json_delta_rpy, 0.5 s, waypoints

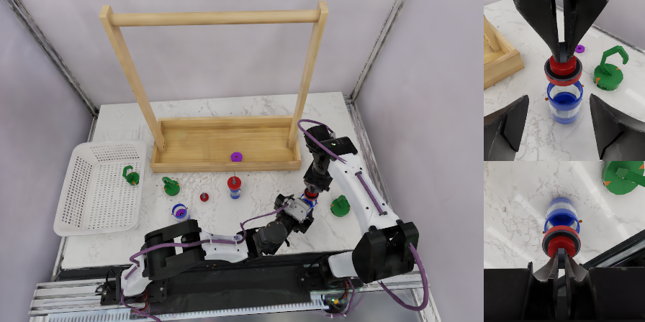R 247 -273 159, 19 -17 -97, -62 -79 2, 7. L 209 -232 129, 73 -68 -5, -68 -73 -2, 68. Camera -105 -36 965, 50 -2 -87, -6 -100 -1

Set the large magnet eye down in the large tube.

{"right": {"position": {"x": 0.0, "y": 0.0, "z": -0.1}, "rotation": {"roll": -0.1, "pitch": 0.1, "yaw": 0.3}, "grip": 0.00}, "left": {"position": {"x": 36.9, "y": -39.4, "z": 8.9}, "rotation": {"roll": -0.2, "pitch": 0.1, "yaw": 0.4}}}
